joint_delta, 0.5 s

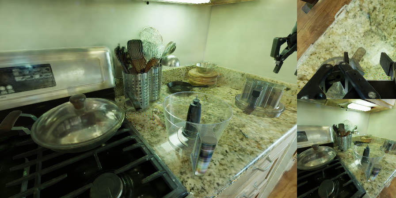R joints -11 -25 -6 -150 3 126 27, 387 -97 230, 4 8 -100, 71 70 9, 56. Camera 199 506 366, 78 -42 -45, -48 -88 -1

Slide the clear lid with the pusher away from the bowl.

R451728533647462570825501
